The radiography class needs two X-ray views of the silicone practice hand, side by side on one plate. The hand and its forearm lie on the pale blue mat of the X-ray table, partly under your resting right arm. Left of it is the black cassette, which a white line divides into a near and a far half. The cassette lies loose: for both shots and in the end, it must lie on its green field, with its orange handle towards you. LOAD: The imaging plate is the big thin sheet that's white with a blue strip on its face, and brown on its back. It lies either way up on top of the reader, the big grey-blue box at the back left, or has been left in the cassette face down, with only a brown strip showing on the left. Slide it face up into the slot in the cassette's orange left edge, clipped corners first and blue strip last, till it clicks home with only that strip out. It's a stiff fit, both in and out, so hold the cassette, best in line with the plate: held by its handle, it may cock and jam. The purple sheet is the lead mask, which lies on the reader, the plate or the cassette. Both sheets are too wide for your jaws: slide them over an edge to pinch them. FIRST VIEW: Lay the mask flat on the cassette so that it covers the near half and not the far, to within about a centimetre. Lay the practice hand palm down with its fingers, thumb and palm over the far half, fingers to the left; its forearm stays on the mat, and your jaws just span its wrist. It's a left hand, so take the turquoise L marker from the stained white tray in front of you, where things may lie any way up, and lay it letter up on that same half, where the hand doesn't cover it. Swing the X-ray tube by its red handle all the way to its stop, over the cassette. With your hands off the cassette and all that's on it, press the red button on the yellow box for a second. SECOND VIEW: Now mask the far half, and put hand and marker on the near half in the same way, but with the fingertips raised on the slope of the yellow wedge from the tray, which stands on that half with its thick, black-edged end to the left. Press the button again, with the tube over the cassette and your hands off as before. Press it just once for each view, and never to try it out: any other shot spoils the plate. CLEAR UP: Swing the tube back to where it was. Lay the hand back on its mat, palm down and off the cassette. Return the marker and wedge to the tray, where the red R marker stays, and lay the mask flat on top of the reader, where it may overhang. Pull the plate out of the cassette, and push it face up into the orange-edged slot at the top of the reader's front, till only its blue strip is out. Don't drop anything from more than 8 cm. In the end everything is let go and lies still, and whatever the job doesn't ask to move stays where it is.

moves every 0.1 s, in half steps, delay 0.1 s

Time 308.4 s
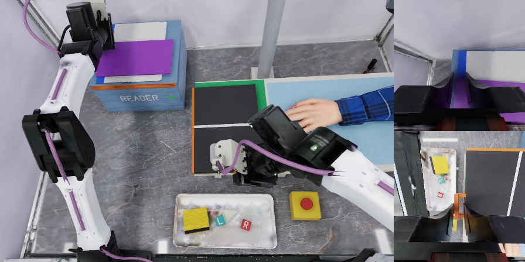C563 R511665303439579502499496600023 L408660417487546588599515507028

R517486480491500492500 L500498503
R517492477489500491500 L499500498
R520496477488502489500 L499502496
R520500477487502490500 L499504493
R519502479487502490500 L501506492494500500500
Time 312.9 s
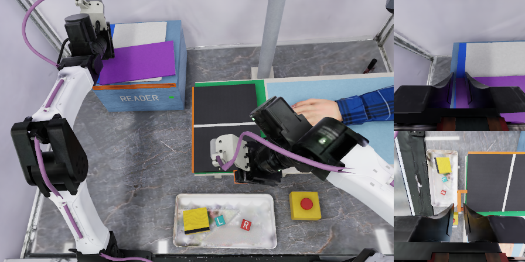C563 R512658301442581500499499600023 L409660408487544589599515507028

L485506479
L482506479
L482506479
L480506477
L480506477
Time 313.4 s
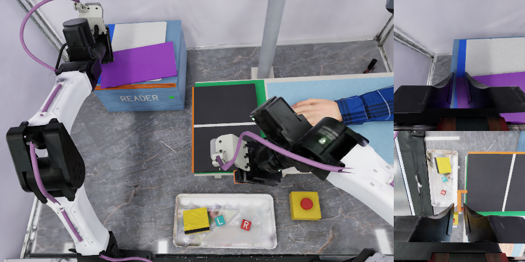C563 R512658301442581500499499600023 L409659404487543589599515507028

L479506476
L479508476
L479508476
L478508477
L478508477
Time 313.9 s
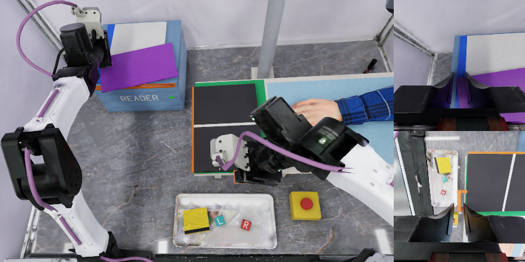C563 R512658301442581500499499600023 L408659400488543589599515506028

L478508477
L479508476
L479508476
L479508476
L478508477
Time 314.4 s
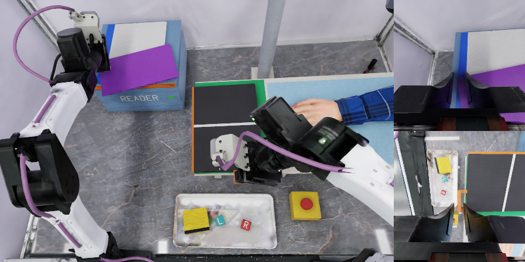C563 R512658301441581500499499600023 L407659397488543589599515506028

L478510477
L478508477
L478510474
L478510474
L479510481
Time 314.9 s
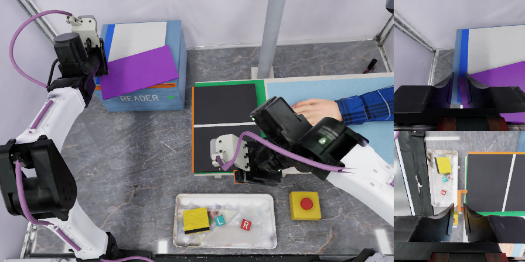C563 R512658301441581500499499600023 L406659392488543590599515506028

L479510481
L479510481
L479510481
L480510486
L481510493
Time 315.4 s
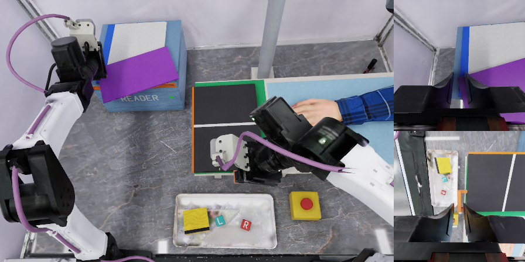C563 R512658301441581500499499600023 L406659390488543590599514506028

L482510494
L482510494
L482510494
L482510494
L482510494
L482510494
L494506505493496501508
L504502517490496501508
L506484519490496501506
L508468519493500498500
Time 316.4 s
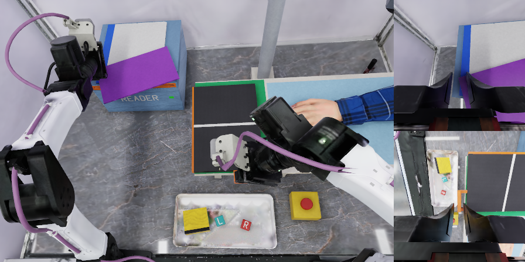C563 R512658301441581500499499600023 L405659390486547587599515507035

L510448515500502494500
L514428517506504492500
L515416508515508469500
L516404500525510447500
L510402497532510430500
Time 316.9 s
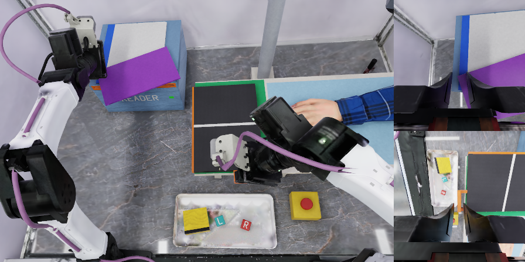C563 R512658301441581500499499600023 L408659387493557582600508503035

L499398490536508422500
L497396490540506421500
L500396494543506421500
L504390499549506421500
L503380503553506423500
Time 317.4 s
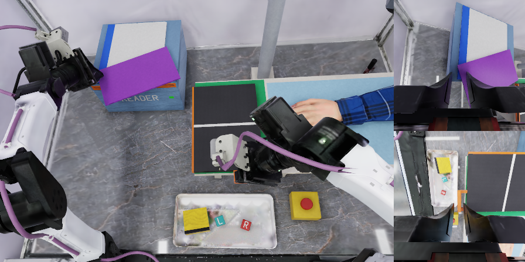C563 R512658301441581500499499600023 L405661379518552583590458507035

L500376494552508426500
L500374487552510429500
L501380473549512431500
L502388459549514434500
L503408448545516435500
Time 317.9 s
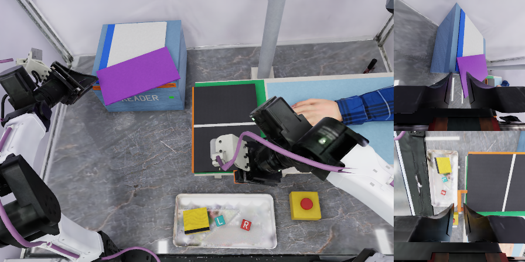C563 R512658301441581500499499600023 L405662370535534587559420507035

L502426438542520435500
L504448449534524439500
L507466462528530444500
L508472491522536452500
L510480505515542456500
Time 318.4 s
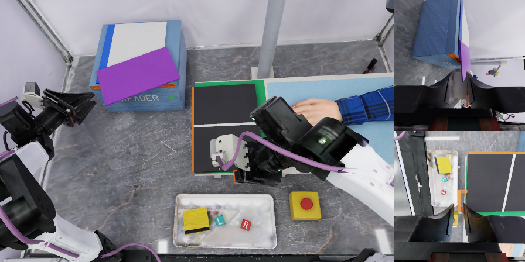C563 R512658301441581500499499600023 L407667361550516585522403505035

L503476519513540463500
L495468531515538469500
L491450529522528486500
L494442518526520499500
L498436507529514509500
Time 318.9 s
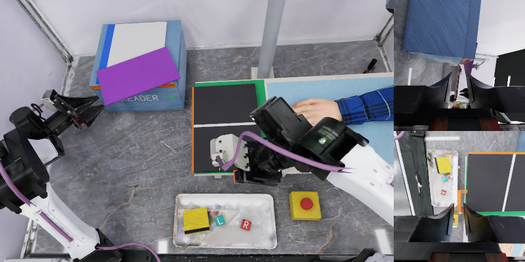C563 R512658301441581500499499600023 L408675364565506576494401513035

L498434507531510515500
L495440510531508515500
L495444510530506516500
L494450508530506516500
L497464505523504515500
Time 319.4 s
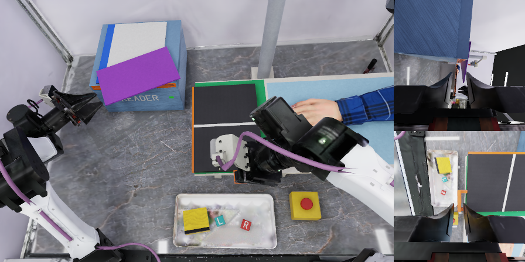C563 R512658301441581500499499600023 L407669365568502573496400506035

L498478501516502510500
L500488500511500506500
L500492500507498505500
hold
hold
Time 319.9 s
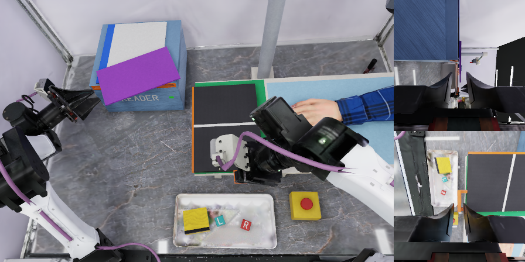C563 R512658301441581500499499600023 L407667365569500572499400500035

hold
L513500502501492502500
L522500505501486502500
L527500503501486502500
L528498505501490502500
L521496509501492502500
L516500507501494502500
